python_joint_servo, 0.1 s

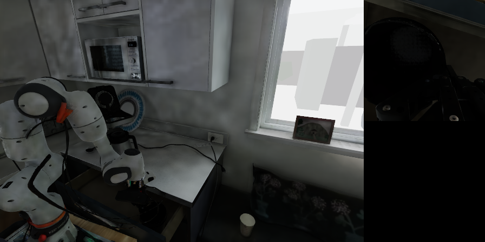R joints -71 5 24 -163 -6 168 -51, 254 -258 131, 0 -1 -100, -17 99 -1, 4. Camera -299 -721 885, 86 35 -37, 37 -93 -2
arm.servo_j([-1.236, 0.083, 0.415, -2.842, -0.111, 2.933, -0.891])
arm.gripper.move(0.004)

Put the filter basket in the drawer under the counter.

arm.servo_j([-1.217, 0.113, 0.395, -2.822, -0.129, 2.933, -0.864])
arm.gripper.move(0.020)
